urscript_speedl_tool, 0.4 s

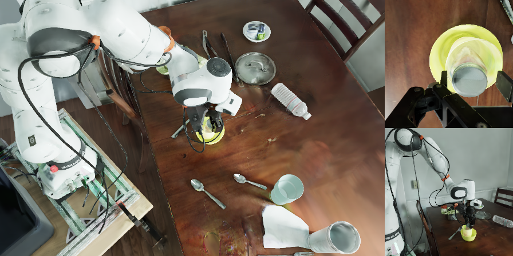R 76 981 509, 0 100 0, -33 0 94, 65. Camera 1088, 0 90 44, 100 0 0

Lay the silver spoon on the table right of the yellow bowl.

speedl(in_tool([0.016, -0.064, -0.074, 0.00, 0.00, -0.57]), a=5)
rq_move(67)
